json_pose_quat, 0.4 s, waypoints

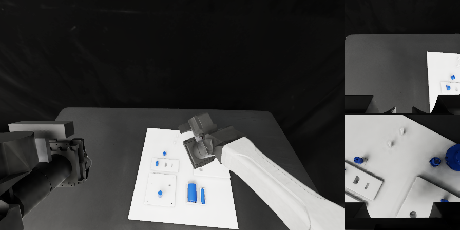R 389 -98 80, 30 11 -95, 36 -93 0, 29. L 341 248 235, 76 -1 -64, -2 -100 0, 27. Camera 187 33 632, 63 -6 -77, -5 -100 4
{"right": {"position": [0.389, -0.098, 0.080], "rotation": [0.029, -0.970, -0.182, -0.159], "gripper": 0.029}, "left": {"position": [0.341, 0.248, 0.235], "rotation": [0.002, 0.907, -0.008, 0.421], "gripper": 0.027}}

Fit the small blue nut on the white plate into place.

{"right": {"position": [0.428, -0.173, 0.081], "rotation": [0.015, -0.978, -0.089, -0.188], "gripper": 0.030}}
